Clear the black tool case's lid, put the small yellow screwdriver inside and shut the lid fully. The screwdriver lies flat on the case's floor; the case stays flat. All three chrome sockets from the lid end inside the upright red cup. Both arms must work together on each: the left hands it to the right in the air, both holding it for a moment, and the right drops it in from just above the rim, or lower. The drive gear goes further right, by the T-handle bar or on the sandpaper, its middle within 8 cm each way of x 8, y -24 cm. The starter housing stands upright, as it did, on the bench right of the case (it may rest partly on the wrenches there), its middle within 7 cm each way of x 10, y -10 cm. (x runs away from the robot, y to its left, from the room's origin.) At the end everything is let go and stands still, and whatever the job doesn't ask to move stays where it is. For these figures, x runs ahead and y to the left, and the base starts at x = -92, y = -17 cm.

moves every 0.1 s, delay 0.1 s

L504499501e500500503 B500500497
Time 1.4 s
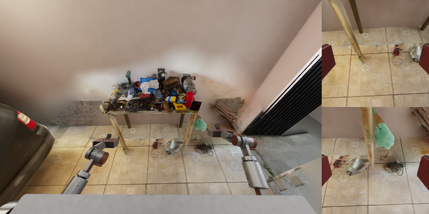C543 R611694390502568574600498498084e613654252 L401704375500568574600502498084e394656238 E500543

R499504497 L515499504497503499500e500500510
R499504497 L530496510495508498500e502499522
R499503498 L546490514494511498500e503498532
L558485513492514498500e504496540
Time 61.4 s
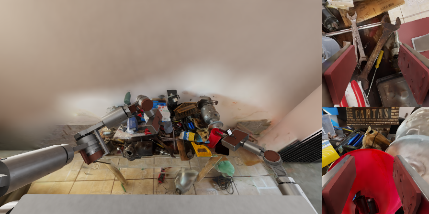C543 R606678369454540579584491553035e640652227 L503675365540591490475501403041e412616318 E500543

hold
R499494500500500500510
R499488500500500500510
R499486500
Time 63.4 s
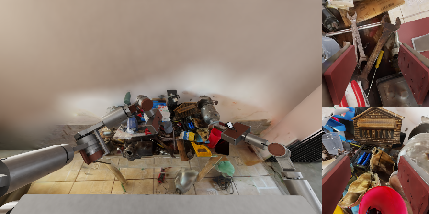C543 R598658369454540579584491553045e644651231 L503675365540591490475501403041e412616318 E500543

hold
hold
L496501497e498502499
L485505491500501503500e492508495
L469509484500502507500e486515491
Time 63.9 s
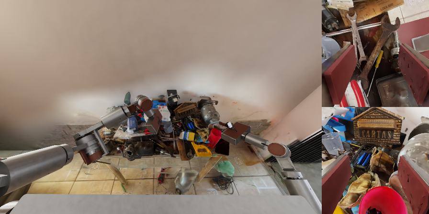C543 R598658369454540579584491553045e644651231 L501675364540591490475501403041e410617317 E500543

L456511479501502510500e480521486
L445512475502501512500e475526482
L436510471503500514500e471528477
L432507470503498515500e469527475
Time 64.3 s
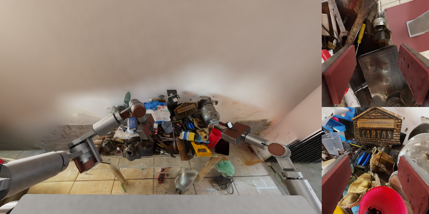C543 R598658369454540579584491553045e644651231 L481678355525596492473499404041e402626311 E500543

L432504471504497514500e470525474
L436500473504496512500e472522474
L444498476503496511500e476518477
L457497481503497508500e482512482
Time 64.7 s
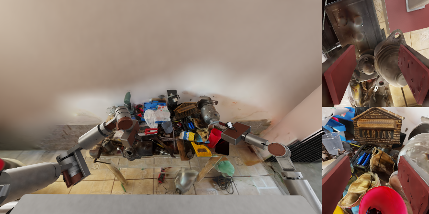C543 R598658369454540579584491553045e644651231 L457679344508600497477499403041e391635302 E500543

L475498488502498504500e488507489
L490500495e495503496
L498500499
hold
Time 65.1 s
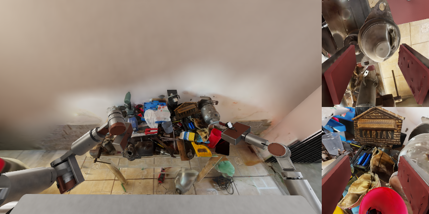C543 R598658369454540579584491553045e643651231 L445678339501600500480500402041e385639297 E500543

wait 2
R491507501498498500500e497502505
R468525502494495500500e485507515
R436546501488490500500e470513529
R404559497483485499500e457515544
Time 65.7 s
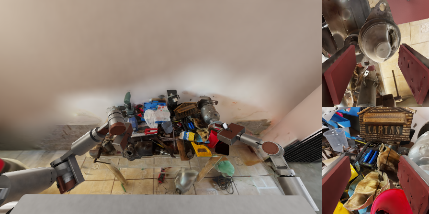C543 R593662369452544576582493556045e641652234 L445678339501600500480500402041e385639297 E500543

R381561490480480496500e446513556
R371556480480476491500e439506563
R371549470482473485500e434497568
R388539464485473479500e434488566
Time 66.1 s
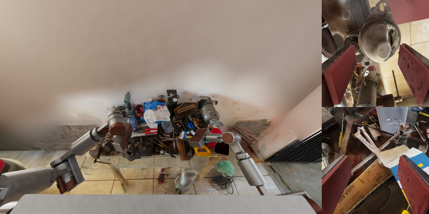C543 R546690364439566544564508577045e620657256 L445678339501600500480500402041e385639297 E500543

R414530465489475475500e436480561
R441519472494478473500e442475553
R465510482498483474500e452474542
R483504492501488479500e464478530
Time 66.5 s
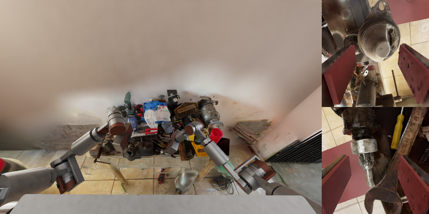C543 R508705349462592508533505594045e592649283 L445678339501600500480500402041e385639297 E500543

R493500498502493487500e479486517
R498499500501498495500e492494506
hold
hold
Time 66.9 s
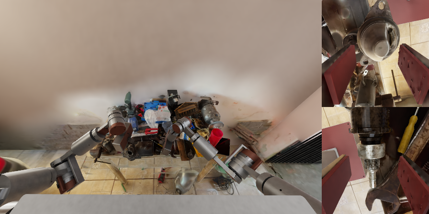C543 R505706348476597507526499597045e584644290 L445678339501600500480500402041e385639297 E500543

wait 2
R498505500500499500509
R496511500500498500508
R496510499
R496510499
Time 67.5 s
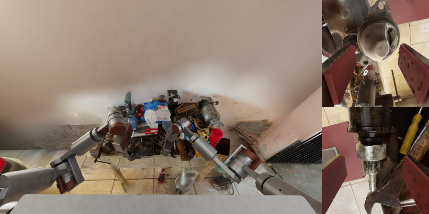C543 R504708348477597506525499597053e583643290 L445678339501600500480500402041e385639297 E500543

R495512500500499500500
R495513500
R496513499
R497508499
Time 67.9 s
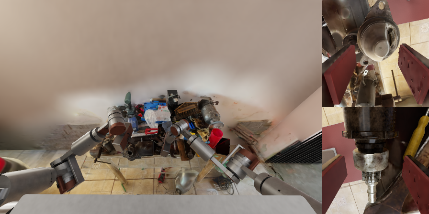C543 R502713348477597506524499597053e581643289 L445678339501600500480500402041e385639297 E500543

R498508500
R497511501
R497510500e500498503
R498508500e501498504
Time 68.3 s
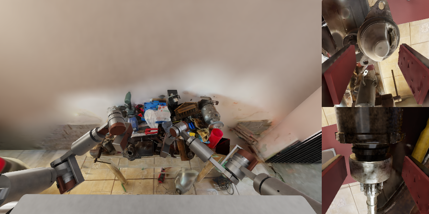C543 R501718348477597506524500597053e580643289 L445678339501600500480500402041e385639297 E500543

R498508501
R499506501
R499502500500499500471
R500500500500499500471
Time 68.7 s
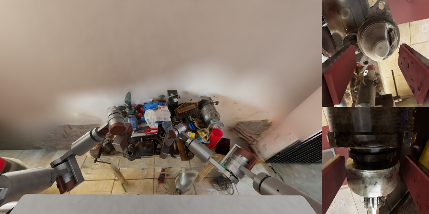C543 R501721348477597506523500597047e579643289 L445678339501600500480500402041e385639297 E500543

R500499500500500500484
R500500500500500500483
R500500500500500500483
R500494500
R500488500
R500488501
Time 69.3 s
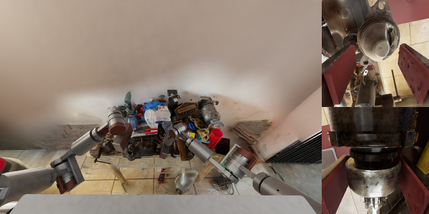C543 R501719347477597506523500597042e580643289 L445678339501600500480500402041e385639297 E500543

R500489501
R500487500
R500485500
R500490501
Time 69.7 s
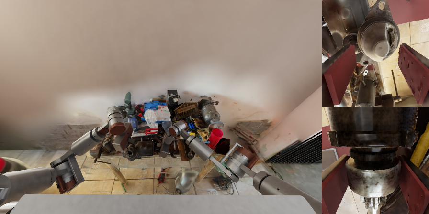C543 R500715347477597506523500597042e580642290 L445678339501600500480500402041e385639297 E500543

R500496501
Re504498503
Re504498503
hold
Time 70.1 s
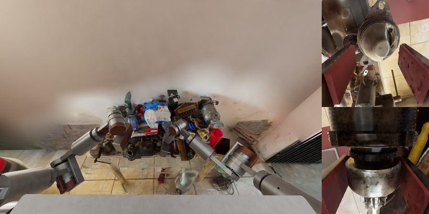C543 R500712347477597506523500597042e581642292 L445678339501600500480500402041e385639297 E500543

hold
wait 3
R530501517497510493490e502494508
R585500543492530481490e503483521
R594495543492533479490e503480524
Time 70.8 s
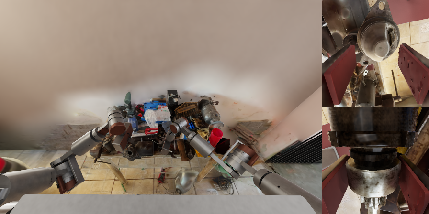C543 R511712353486599505536501593042e581640294 L445678339501600500480500402041e385639297 E500543

R547494520496516490490e502489513
R508497504499503498490
hold
hold
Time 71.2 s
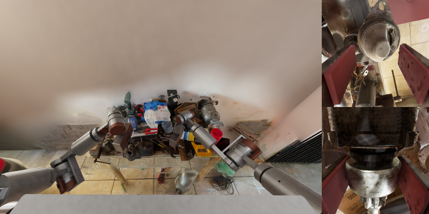C543 R529711361500600500556500583042e582636299 L445678339501600500480500402041e385639297 E500543

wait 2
R500506500
R500512500
R500509500
R500507500
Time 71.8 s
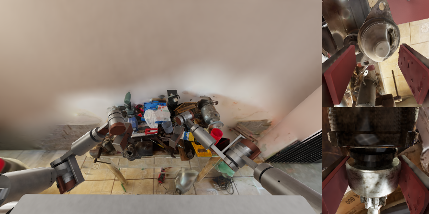C543 R529713361501600500556499583042e582636299 L445678339501600500480500402041e385639297 E500543

R500509500
R500509500
R500508500
R500505500
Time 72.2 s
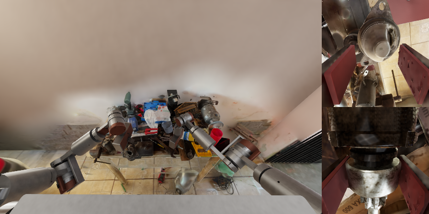C543 R529717361501600500556500583042e581636298 L445678339501600500480500402041e385639297 E500543

hold
R500500500500499500514
R500500500500499500512
R500500500500500500505
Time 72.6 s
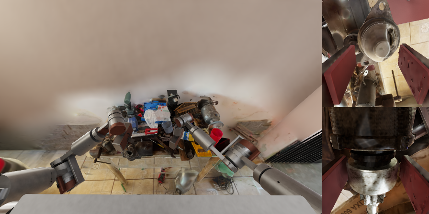C543 R529718361501600500555500583048e581636298 L445678339501600500480500402041e385639297 E500543

hold
hold
hold
R500494500
R500488500
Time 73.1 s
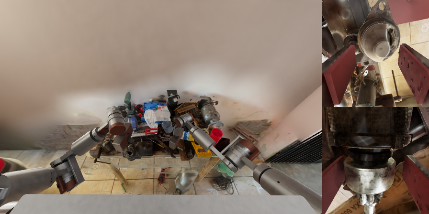C543 R529718361500600500555500584054e581636298 L445678339501600500480500402041e385639297 E500543

R500486500
R501492500
R501492500
R500488500
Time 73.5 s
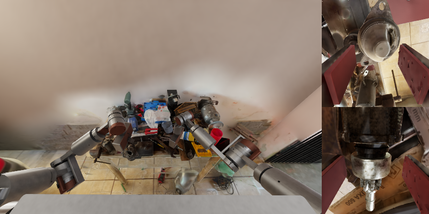C543 R529713361500600501555499584054e582636299 L445678339501600500480500402041e385639297 E500543

R500486500
R500486500
R500486500
R500486500
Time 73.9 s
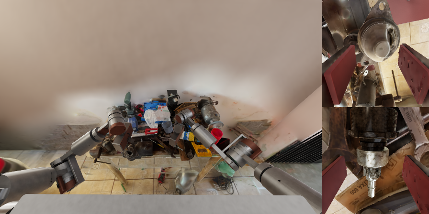C543 R529708361500600501555499584054e583635300 L445678339501600500480500402041e385639297 E500543

R501486500
R501486500
R500486501
R500492501
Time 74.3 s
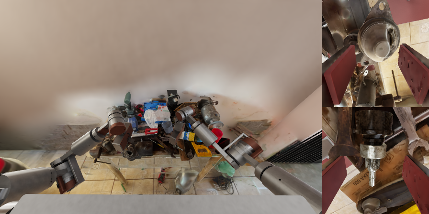C543 R529702361500600501555499584054e583634301 L445678339501600500480500402041e385639297 E500543

R500498500
hold
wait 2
R496502501501500502500e501502498
R485508502504499507500e502508492
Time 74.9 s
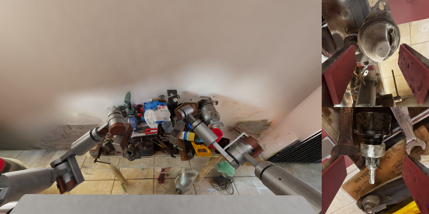C543 R528700361500600501555499584054e584634301 L445678339501600500480500402041e385639297 E500543

R472514504507498512500e504515484
R463517504509498516500e505520478
R458514504511499519500e506522473
R458509504512500520500e507523470
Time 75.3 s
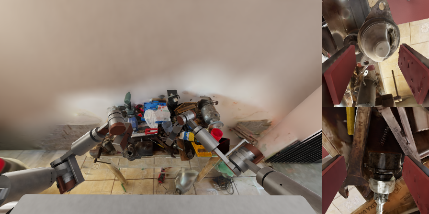C543 R515705364480597513553500585054e585640294 L445678339501600500480500402041e385639297 E500543

R461504503512501519500e506522469
R468499502511502517500e506518472
R477496501509503513500e505514477
R488497501505502507500e503508487
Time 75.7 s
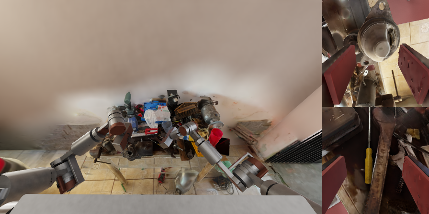C543 R500706365456585529554499584054e587648283 L445678339501600500480500402041e385639297 E500543

R496499500501500503500e501503495
hold
hold
hold
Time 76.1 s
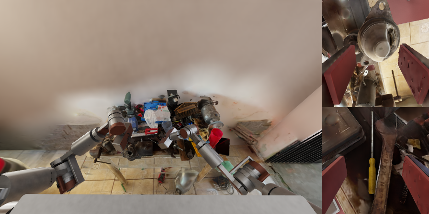C543 R498705366452582532555499584054e588650280 L445678339501600500480500402041e385639297 E500543

hold
R497505501500500500460 L499505499500500500540
R494510502500500500460 L498508499500500500540
R494509503501500500475 L498508499500500501523
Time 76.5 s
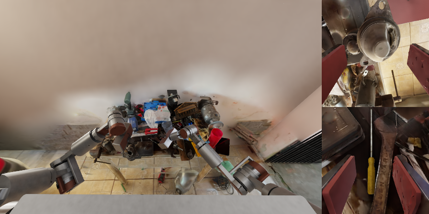C543 R497707366452582532555500583027e587650280 L444679339501600500480500402070e385639297 E500543

R494509502500500500491 L499506499
R494508502 L500505499
R494507502 L499504499e504506494
R495507502 L499503500e505506493
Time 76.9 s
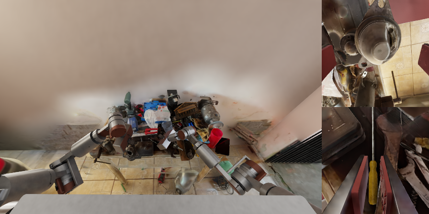C543 R495710367452582532555500583011e585650280 L444681339500600501481501402083e384640296 E500543

R496506502 L500503499
R496505502 L500502499
R497505501 L500502500
R497504501 L500502500
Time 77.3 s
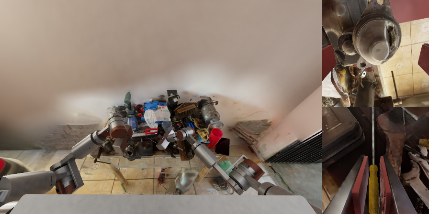C543 R494713367452582532555500583010e583649281 L443683338500600501480500402083e385642294 E500543

R497504501 L500502500
R497503501501499500500 L500502500
R498501500
R499502500e503498505
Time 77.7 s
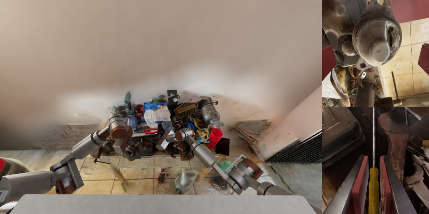C543 R492715368452582532555499584010e582648281 L443683338500600501481500402083e385642293 E500543

R498503501e502497506 Le504504496
R499502502 Le504504496
R498502501
R498502500
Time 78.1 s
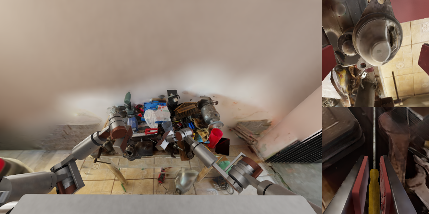C543 R492716368452582532555499584010e583648282 L443684339500600501480501402083e386642293 E500543

R499502500
R499501501
R498502501
R498502501
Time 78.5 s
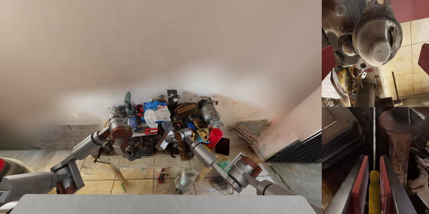C543 R492717368452582532555499584010e582648283 L443684339500600501480501402083e386642293 E500543

R498501500
R499501500
R499502501
R498502501
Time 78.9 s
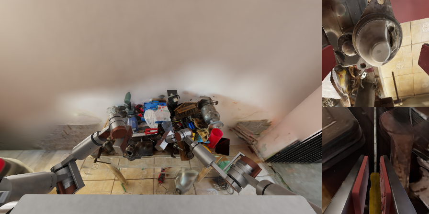C543 R491718368452582532555499584010e581647283 L443684338500600501480501402083e386643293 E500543

R498501500
R499501500e503498505
Re503498505
hold
